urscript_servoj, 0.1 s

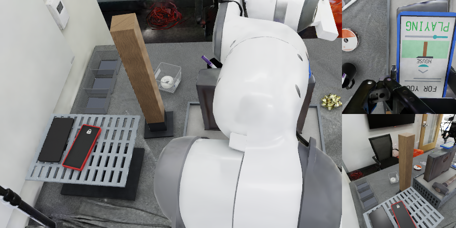R joints 16 11 -27 -98 5 108 -105, 607 -98 381, 0 0 -100, -100 -1 0, 72. Camera -10 4 1066, 55 21 -81, 13 -98 -16
servoj([0.2803, 0.1899, -0.4780, -1.7054, 0.0868, 1.8786, -1.8305])
rq_move(48)

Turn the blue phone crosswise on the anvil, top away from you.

servoj([0.2838, 0.1915, -0.4899, -1.7046, 0.0898, 1.8786, -1.6711])
rq_move(94)
